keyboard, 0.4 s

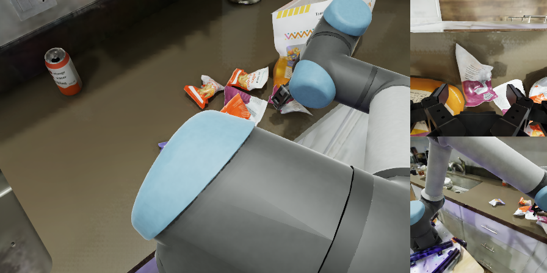R 206 685 531, -12 98 16, -79 0 -62, 85. Camera 746, 0 85 52, 100 1 0

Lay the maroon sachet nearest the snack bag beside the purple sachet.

> a1 f20
